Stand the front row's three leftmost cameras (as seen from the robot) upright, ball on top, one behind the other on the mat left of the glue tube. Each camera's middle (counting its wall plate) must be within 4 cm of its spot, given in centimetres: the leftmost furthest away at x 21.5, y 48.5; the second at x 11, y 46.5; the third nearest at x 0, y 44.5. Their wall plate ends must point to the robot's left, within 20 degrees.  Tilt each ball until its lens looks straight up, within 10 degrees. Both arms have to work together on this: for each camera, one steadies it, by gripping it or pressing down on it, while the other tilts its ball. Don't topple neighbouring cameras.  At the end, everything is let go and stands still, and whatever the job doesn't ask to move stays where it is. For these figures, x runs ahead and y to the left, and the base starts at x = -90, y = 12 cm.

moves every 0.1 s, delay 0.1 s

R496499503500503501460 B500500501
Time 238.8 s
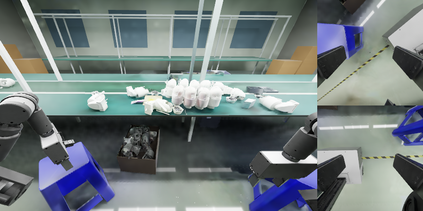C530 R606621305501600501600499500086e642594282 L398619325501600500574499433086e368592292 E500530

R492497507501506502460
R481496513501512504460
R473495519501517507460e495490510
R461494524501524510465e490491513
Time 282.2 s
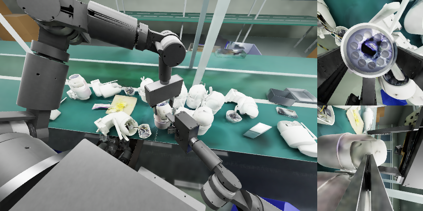C548 R511604330453519586491402517000e598615226 L505606339500600500586500551086e443508323 E527548

R501509499
R502509499
R502509499
R501509499
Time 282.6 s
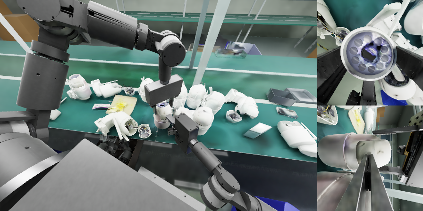C548 R511606329453519586491402517000e598616225 L505606339500600501586500551086e443508323 E527548

R501509499 L501500498
R501509499 L501500498
R501508500e497506492 L502500498
R501505500 L501500498
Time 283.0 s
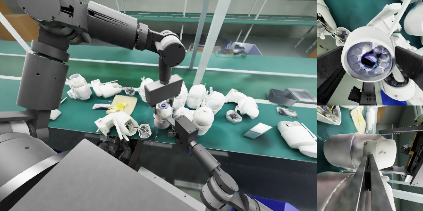C548 R511609329453520586491402517000e598617223 L505606339500600501586500551086e443508323 E527548

R501504500 L501501498
R503501496
R505500492
R505501490
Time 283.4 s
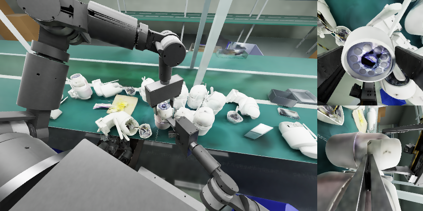C549 R511612328453521586490402518000e598619221 L504607338501600500585499552086e442509322 E527548

R505500490
R503500495
R501501499
hold
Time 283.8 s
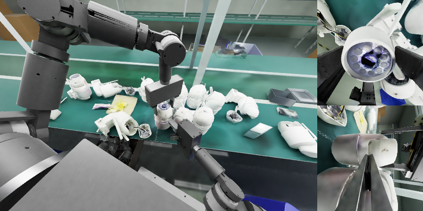C548 R514611325454521586491402519000e600619219 L506606338501600500585500552086e443508323 E527548

hold
R503498495500498501500 L499493501
R505495490500497501500 L497486501
R510491483500495500500 L493471501
R513487478500494500500 L490458502
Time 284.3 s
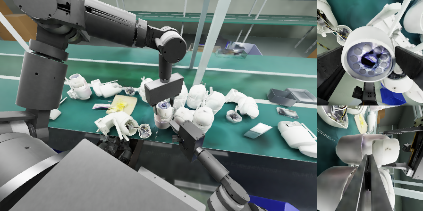C548 R515609321450521584491402519000e604618217 L505601338501600499586500551086e442506322 E527548

R517486479500493500500 L487447504501499500490
R519486481500493499500 L485441504501498501490
R523486488500493499500e536482493 L479452505500492500490
R527487494500492500500e538477493 L473466506500487500490e475492500
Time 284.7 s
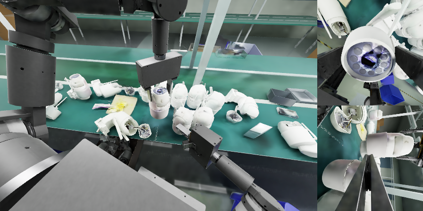C548 R522603313442521579488402517000e619611216 L499580339500600500584500554086e435500319 E527548

R529486498500493501500 L466481508500481500490e467493504
R529486500500493500500 L460493510500476500490
R530487502500493500500 L456498511500473500490
R530487502500493500500 L455499511500472500490
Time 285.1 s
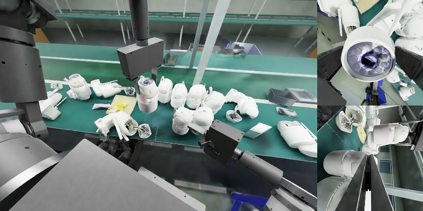C548 R533597312433520571487402516000e635598214 L484573343500600500564501576086e422497318 E527548

R524492506500494500500 L456499510500472500490
R520497511500496500500 L456499510501472499490
R510503512 L456499511501472499490
R503506513 L456499511500472500490e466500493
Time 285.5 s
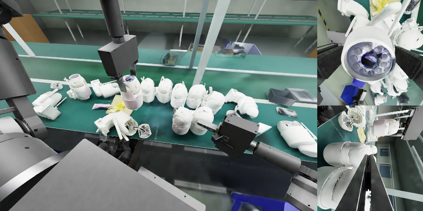C548 R542595315428520566486402515000e645581214 L465573347500600500527500596086e406494316 E527548

R499506507 L455499511500472500490
R499502502 L455500511500472500490
L453500510500474500490
L451499510500475500490e478492476
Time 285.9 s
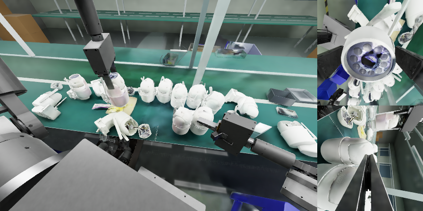C548 R543597317428521566486402515000e645580216 L446573352500600500486500599086e393495312 E527548

L447499510501477499490e480490472
L445498510501479499490
L442499509500483500490
L439500509500485500490e478501482
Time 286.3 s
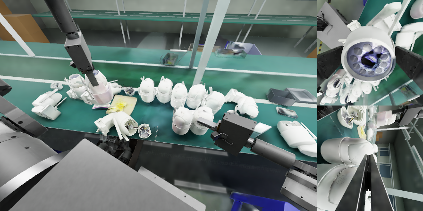C548 R543597317428521566486402515000e645580216 L423572357500600500455500589086e382494304 E527548

L437502509501487500490e484498480
L436502510501488500490
L437510512500491500490
L438518513500493500490e485508498
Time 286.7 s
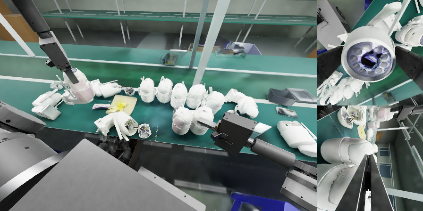C548 R542597317428520566486402515000e645580216 L396574361500600500439500579086e373496299 E527548

L442526514500497499490e488509503
L444530515
L456537515500501500490
L467541516500503500490
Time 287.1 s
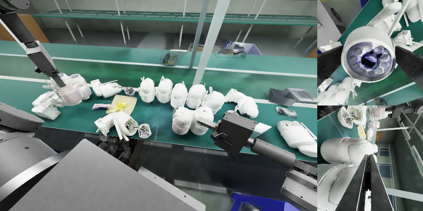C548 R542597317428520566486402515000e644580216 L372586367500600500436500577086e366502301 E527548

L481539515500505500490
Re498506499 L491536512500506500490
Re498507499 L497526507500503500490
L498517502
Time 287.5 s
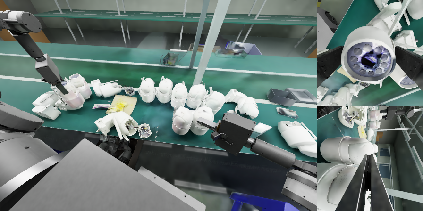C548 R543597317428521566485402514000e644581216 L365601373501600500442501581086e362509308 E527548

L499512500
L500510500
L500505500
hold
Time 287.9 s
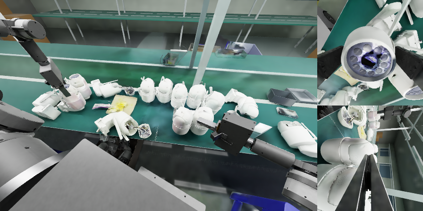C548 R542597317428521566485402515000e644582216 L364605373500600500441500581087e361510309 E527548

L500501500500501500514
hold
hold
hold
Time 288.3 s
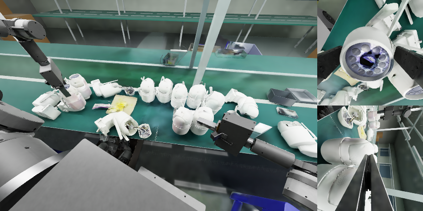C548 R542597317428521566486402515000e644582216 L364605373500600500442500581090e361510309 E527548

hold
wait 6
L500494500
L500487500
L501475500
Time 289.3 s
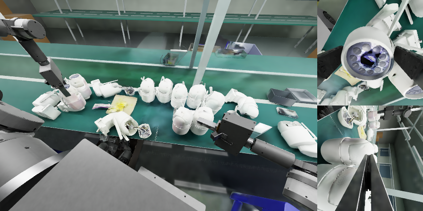C548 R542597317428521566486402515000e644582216 L364604373500600500442500582088e361510309 E527548

L502466500
L511473498500502500500
L520483495500505500500
L535490492500508500500
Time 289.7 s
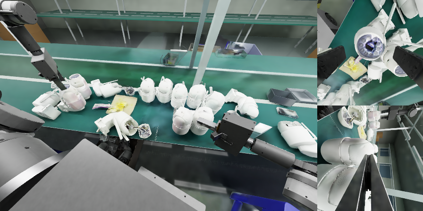C548 R542597317428521566486402515000e644582216 L367593373500600501445499583088e363507307 E527548

L547494491500510500500
L555496489500513500500
L558496488500514500500e520485502
L559495488499514500500e524484505
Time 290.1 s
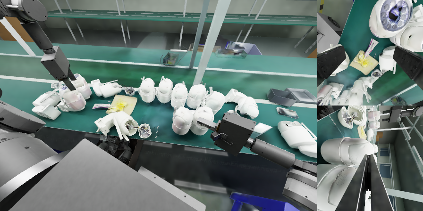C548 R542597317428521566486402515000e644582216 L388590369500600501459499591088e367503306 E527548

L560496488499513500500
L559497487500513500500
L559497486500514501500
L559498486500514501500
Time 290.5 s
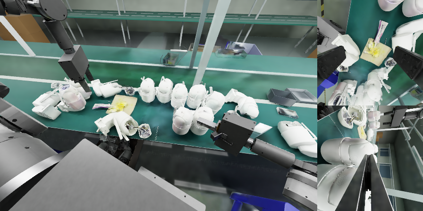C548 R542597317428521566486402515000e644582216 L413588364500600501478499598088e377498308 E527548

L559499485499514500500
L559499484499514500500
L559500483500513500500e543490505
L559501483500513500500
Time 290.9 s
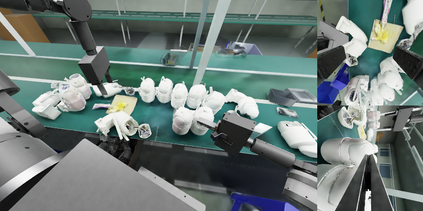C548 R542597317428521566486402515000e644582216 L438587357500600501498499600088e392494311 E527548

L559501483499514501500
L558503481499514501500
L558504480500513500500
L558504480500513500500
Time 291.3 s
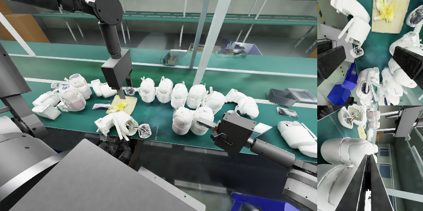C548 R542597317428521566486402515000e644582216 L463587350500600501518499598088e410492313 E527548

L558504480500513500500e539512512
L558504480499514501500e539516514
L558504480499514501500
L558505479500513500500
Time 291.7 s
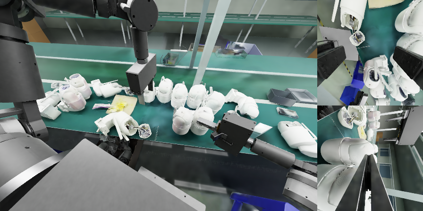C548 R542597317428521566486402515000e644582216 L489587342501600501537499593088e428496316 E527548

L558505479500513500500
L558505480499513501500e548529503
L558506480499513501500e550536501
L550511484499509500500
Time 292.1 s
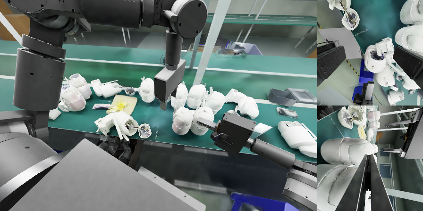C548 R542597317428521566486402515000e644582216 L514589334501600500554499584088e449505315 E527548

L544513487500505500500
L530510492
L518509495e520524497
L508504498e509515502
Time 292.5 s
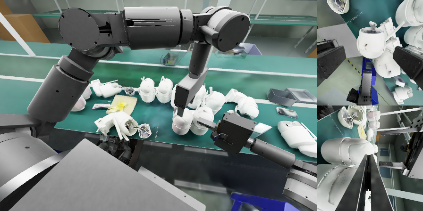C548 R542597317428521566486402515000e644582216 L530592329501600501560499580087e465516311 E527548

L501502498
hold
hold
hold
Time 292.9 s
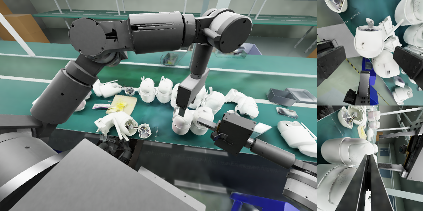C548 R542597317428521566486402515000e644582216 L531593330501600501560499580087e466519312 E527548

hold
L499505500
L498510500
L497517500
L497523501499501500500
L499523501
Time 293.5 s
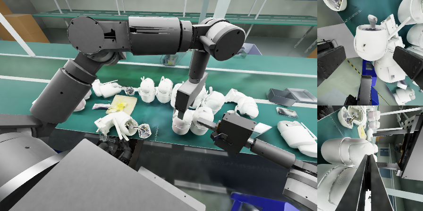C548 R542597317428521566486402515000e644582216 L530598329501600500561500579087e465519313 E527548

L500521500
L500514500
L499509500
R497499503 L499504500e499506506
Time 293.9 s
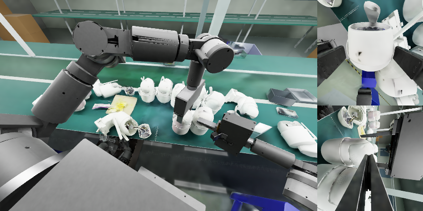C548 R542597317428521566486402515000e644582216 L530605329501600500561499579087e465521315 E527548

R493498506 Le499507506
R487497510 L500501499500500500460
R483496513 L500501499500500500460
R482495514e481516517 L500500500500500500460
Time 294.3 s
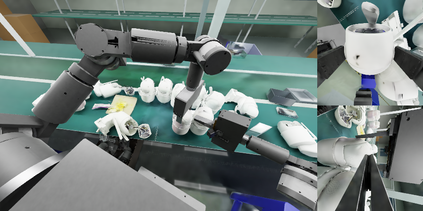C548 R539596320428521566485402515000e641584220 L530606330501600500561499579086e464523317 E527548

R482495514500499499500e479518516 L500500500500500500460
R484497509 L500500500500500500460
R488497507 L500499500
R494499504
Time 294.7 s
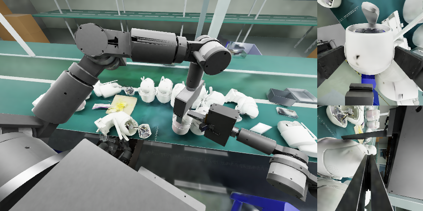C548 R532594325427521565484402514000e635588226 L530606330501600500561499579086e464523317 E527548

Le500504502
Le500505502
hold
hold
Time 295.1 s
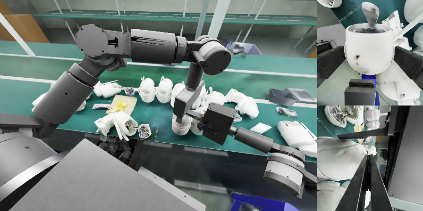C548 R531594326427521565484402514000e633589227 L530606329501600500561500579086e464523317 E527548

hold
R502504503
R504508506500501500500
R502509504e494513497
R500509501e493515496
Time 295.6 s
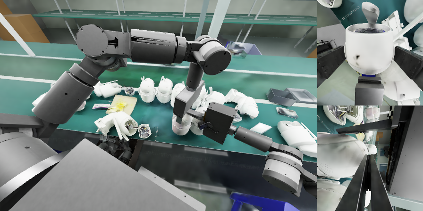C548 R532595328428521566484402514000e633589227 L530606329501600500561500579086e464523318 E527548

R500508499
R502507498
R504507497
R505507495
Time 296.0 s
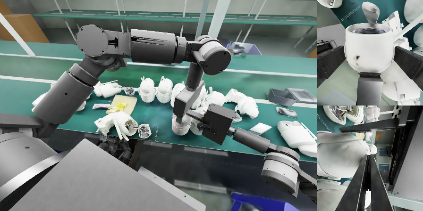C548 R533596327428519566486402513000e632593225 L530606329500600500561500579086e464523318 E527548

R506507495e500508491
R505508495e500510491
R504509495
R505510496
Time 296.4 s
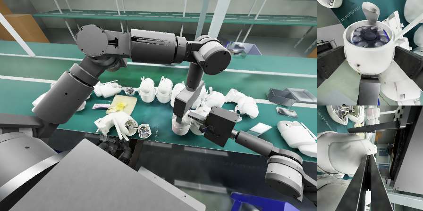C548 R535598326428519567486402513000e633595222 L530606329500600500561500579086e464523318 E527548

R504510496
R503510497
R503511497
R502511498e498508494
